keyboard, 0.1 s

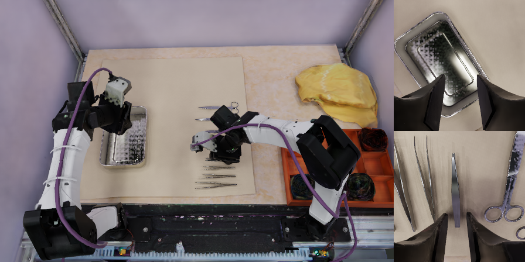R 74 939 402, -33 94 0, 0 1 100, 25. L -255 769 460, 36 72 60, 86 0 -51, 40. Camera 960, -3 88 48, 100 3 0

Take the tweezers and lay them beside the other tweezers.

R> d1 r2 s1 L> x1
